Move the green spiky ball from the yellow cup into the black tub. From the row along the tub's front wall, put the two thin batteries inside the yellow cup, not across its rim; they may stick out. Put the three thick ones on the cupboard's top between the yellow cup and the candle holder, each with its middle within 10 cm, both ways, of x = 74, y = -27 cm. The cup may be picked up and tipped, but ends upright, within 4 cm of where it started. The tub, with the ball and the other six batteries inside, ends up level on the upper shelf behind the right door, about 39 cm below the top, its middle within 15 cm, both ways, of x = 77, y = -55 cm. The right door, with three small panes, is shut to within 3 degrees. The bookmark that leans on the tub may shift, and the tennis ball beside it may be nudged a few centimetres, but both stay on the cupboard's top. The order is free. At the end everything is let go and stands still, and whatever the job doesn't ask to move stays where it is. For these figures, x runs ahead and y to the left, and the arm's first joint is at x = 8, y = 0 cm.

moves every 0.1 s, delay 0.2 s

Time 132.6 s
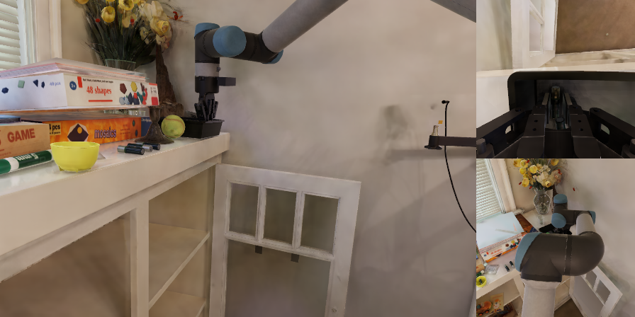C510 R476523491503600508469508405017

R500502499
R500502499500500500491
R501501499499500500491
R501501498499500500491
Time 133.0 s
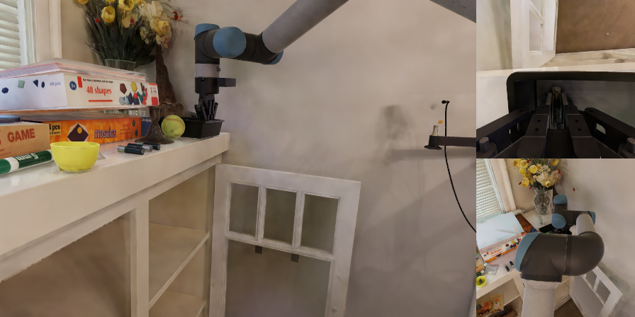C510 R475524491502600508469508405009

R501501498
R501501498
R501501498
R501501498
R499490498
R498478498
R497467498
R495456499
R493449499
R492445499
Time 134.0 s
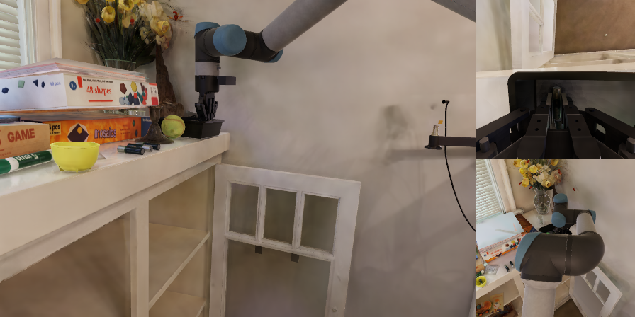C510 R475519490503600506469507405009

R503442489500499501491
R513439479
R526437467498497502491
R535437459497496502491
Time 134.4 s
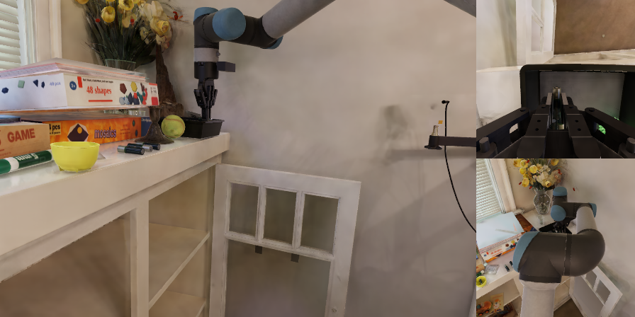C510 R475510489503600506470507405009

R542437453497496502491
R534451463497497501491
R536451461497497501491
R538450460497496501491
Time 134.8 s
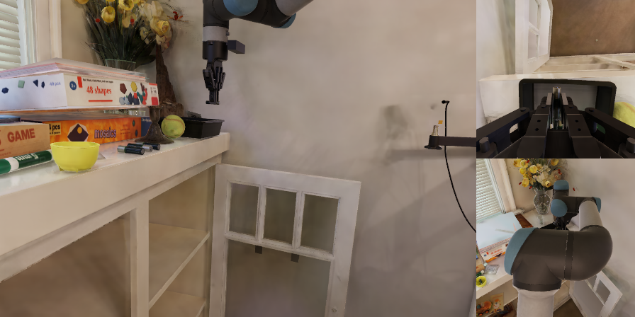C510 R483496480502600503472504404009

R542446456497496502491
R534456464498497501491
R524467474498498501491
R514478485
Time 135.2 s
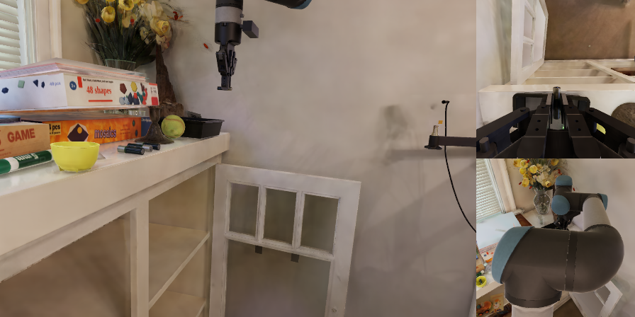C510 R492486470501600501475501403009

R508486492
R504490496
R502492498
R501493499
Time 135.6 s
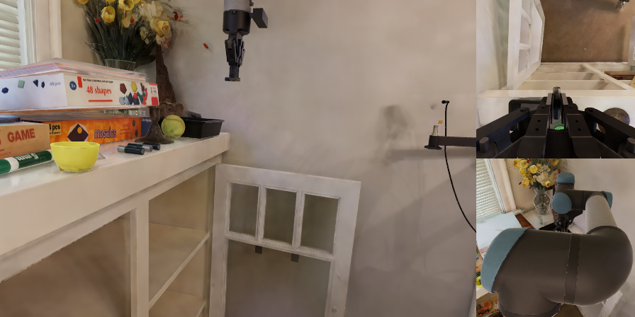C510 R496482467501600499476499403009

R501495500
R500497501
hold
hold
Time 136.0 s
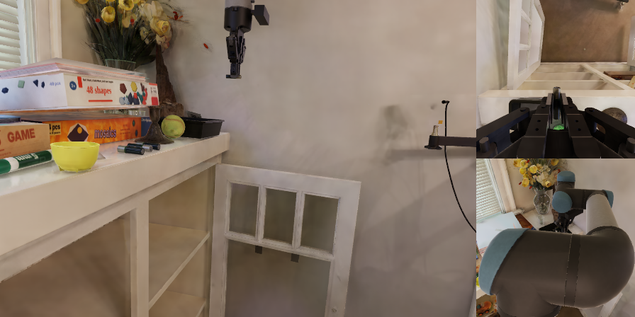C510 R496481466500600499476499403009

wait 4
R500502500
R500503500
R500503500
R500503500
R500502499
hold
hold
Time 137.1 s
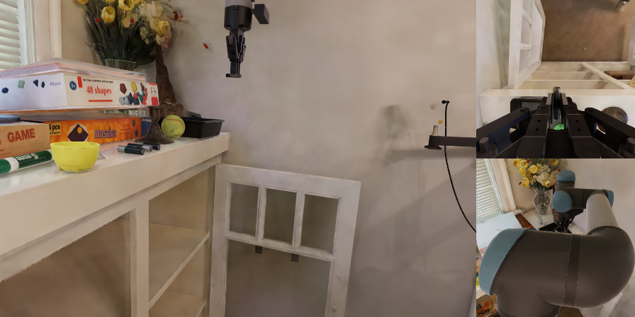C510 R496480467500600500476500403009

hold
R493503492
R473510472
R445520440
R416531401
R426528411
R413535379
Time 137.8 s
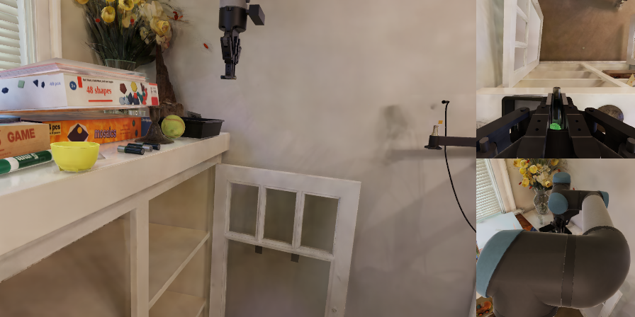C510 R488484458500600499476500403009

R436527405
R426535371
R445527399
R438535363
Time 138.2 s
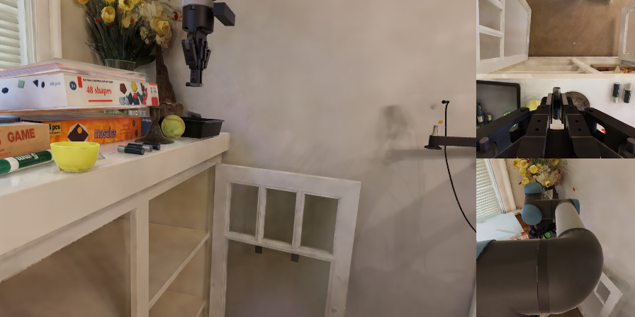C510 R467492429500600500476500403009

R455527393
R453533361
R467525392
R468530368
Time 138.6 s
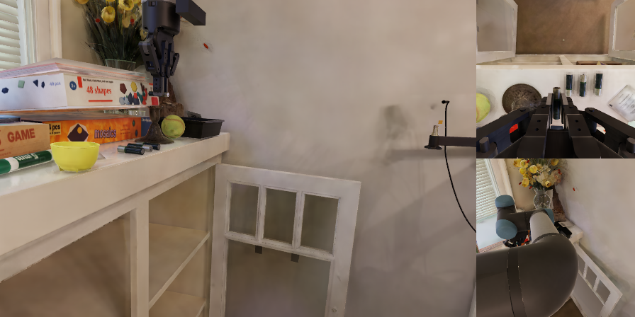C510 R455500400500600500476500403009

R478523399
R482526385
R488525386
R492522401
